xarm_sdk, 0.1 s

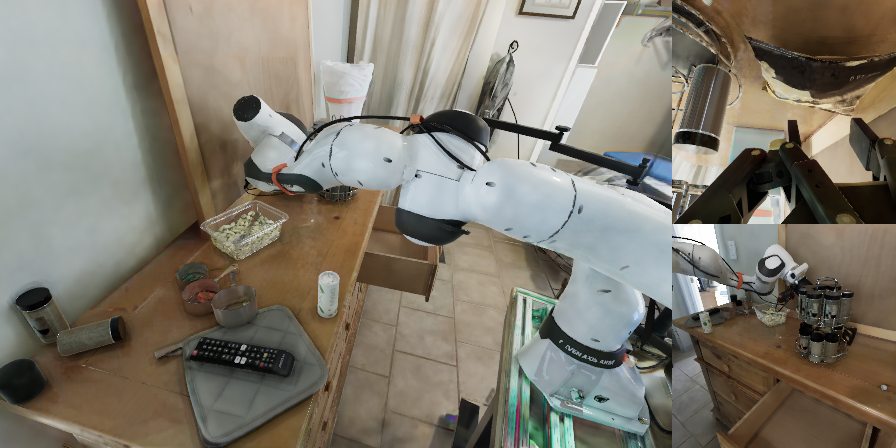R 833 -203 102, 22 -69 -69, 90 42 -13, 41. Camera 238 597 515, 38 -76 -54, -88 -48 5
arm.set_servo_cartesian([832.9, -203.2, 101.6, -169.2, 45.5, 122.8])
arm.set_gripper_position(401)

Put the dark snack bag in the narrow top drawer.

arm.set_servo_cartesian([830.9, -203.1, 104.2, -169.4, 45.0, 122.6])
arm.set_gripper_position(408)
